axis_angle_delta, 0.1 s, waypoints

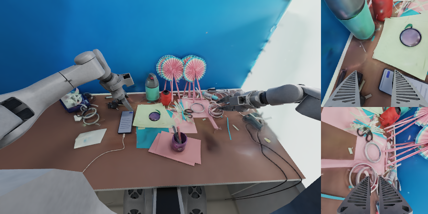R 414 -324 66, 55 36 -75, 79 7 61, 24. L 438 218 62, 25 -19 -95, -91 -38 -16, 95. Base. Head 0 47. Camera -114 26 627, 68 0 -74, 0 -100 0

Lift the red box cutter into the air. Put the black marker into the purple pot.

right position: 1.5 -3.1 -0.8; rotation: -0.91 0.40 0.13 13.0; gripper: 2.5
left position: 3.9 4.0 -0.1; rotation: 0.89 0.07 -0.45 11.6; gripper: 9.7
base: 0.0 0.0 0.1
head: 0.0 -1.1
